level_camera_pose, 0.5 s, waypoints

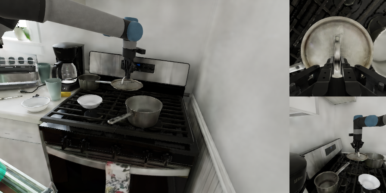R -71 277 874, 0 100 -1, 56 0 -83, 12. Camera 498, 4 42 91, 99 -11 0
R482569469500600499556500417012

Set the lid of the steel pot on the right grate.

R482586469500600499556500417000
